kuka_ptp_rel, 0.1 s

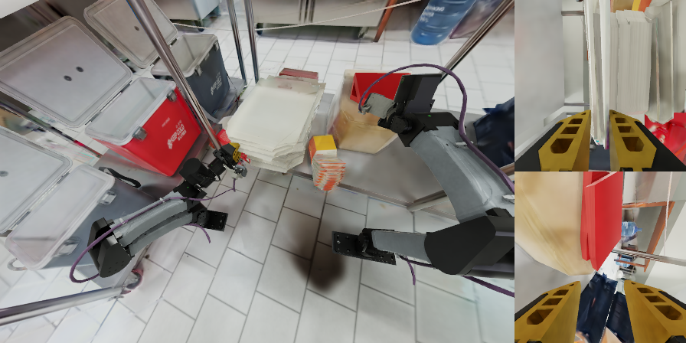R joints 7 81 73 -24 27 -75, 422 -357 288, 80 -37 -48, 44 -18 88, 51. L joints -30 39 9 31 4 90, 252 175 226, 84 -55 3, 2 -2 -100, 17. Camera -75 -23 711, 43 19 -88, 18 -98 -12

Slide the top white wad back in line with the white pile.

R: GRIP(51.6)
L: PTP_REL {A1 -0.07, A2 2.09, A3 1.39, A4 0.61, A5 -0.04, A6 -0.02}
L: GRIP(0.0)
